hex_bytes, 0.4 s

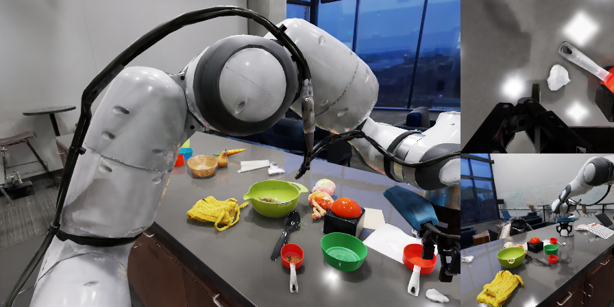R 433 450 454, 3 100 -1, 15 1 99, 64. Camera 537, -2 32 95, 100 6 0

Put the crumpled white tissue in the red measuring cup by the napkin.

77781A82D7FF813862477
